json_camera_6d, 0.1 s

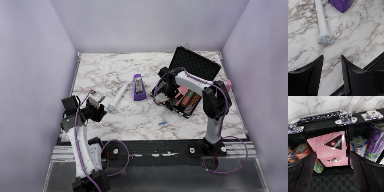R 179 1 1011, -2 52 86, -70 -62 36, 77. L -224 75 849, 48 -29 82, 81 51 -29, 39. Camera 941, 0 -50 -87
{"right": {"position": [0.179, 0.001, 1.011], "rotation": [-0.715, 0.592, -0.372, -0.699, -0.619, 0.357], "gripper": 0.077}, "left": {"position": [-0.224, 0.075, 0.849], "rotation": [0.336, -0.808, -0.484, 0.807, 0.512, -0.294], "gripper": 0.039}}

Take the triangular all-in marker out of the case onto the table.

{"right": {"position": [0.181, 0.011, 1.008], "rotation": [-0.685, 0.612, -0.394, -0.728, -0.572, 0.378], "gripper": 0.078}, "left": {"position": [-0.212, 0.073, 0.836], "rotation": [0.345, -0.769, -0.538, 0.759, 0.567, -0.322], "gripper": 0.040}}
